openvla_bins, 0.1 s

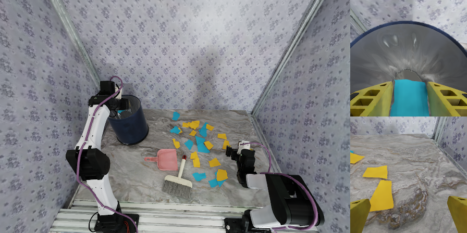R 386 193 838, 26 -39 88, 97 12 -23, 93. L -311 -69 818, -2 -4 100, 100 -6 1, 40. Camera 831, -2 -68 -73

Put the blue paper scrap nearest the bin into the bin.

128 128 128 128 128 128 255 128 128 128 128 129 128 98
